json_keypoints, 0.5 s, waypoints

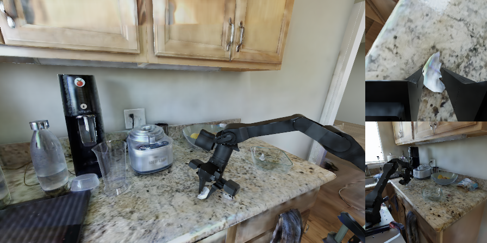R 366 414 20, -4 41 -91, 89 42 15, 25. Camera 4 661 422, 88 -37 -29, -39 -92 2
{"arm": {"points": [370.8, 365.3, 129.4, 346.1, 404.6, 16.5, 386.0, 423.4, 23.1]}}

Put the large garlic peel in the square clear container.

{"arm": {"points": [373.9, 336.6, 172.8, 360.4, 379.5, 61.1, 378.4, 387.9, 64.0]}}
